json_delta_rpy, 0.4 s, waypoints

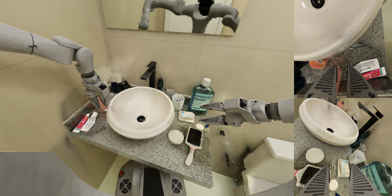R 183 -250 161, 57 51 -64, 82 -28 50, 61. L 308 303 99, 16 3 -99, -83 54 -12, 31. Base. Camera -226 26 594, 78 0 -63, 0 -100 0

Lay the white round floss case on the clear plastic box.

{"right": {"position": {"x": 8.6, "y": 0.5, "z": -16.9}, "rotation": {"roll": -5.7, "pitch": 3.1, "yaw": 11.2}}, "left": {"position": {"x": -48.1, "y": 22.4, "z": 5.4}, "rotation": {"roll": -1.5, "pitch": 2.0, "yaw": 1.9}}, "base": {"forward": -0.6, "left": 0.3, "turn_left": 0.0}}
